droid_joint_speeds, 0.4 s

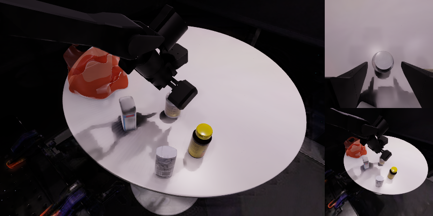R joints -4 125 100 -30 -1 0, 554 -34 115, 57 -3 -82, -6 -100 0, 63. Camera 252 -286 478, 48 45 -75, 73 -68 6

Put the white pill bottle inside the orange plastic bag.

[0.00, 0.06, 0.04, 0.02, 0.00, 0.00, 0.27]
